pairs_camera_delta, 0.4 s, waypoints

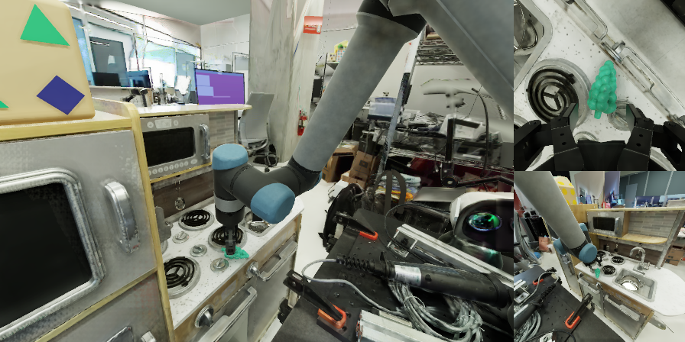R -77 204 606, -7 82 57, 12 57 -81, 56. Camera 484, 4 -93 -36

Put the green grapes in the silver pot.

position x=-2 y=+29 z=+21 grip=+1
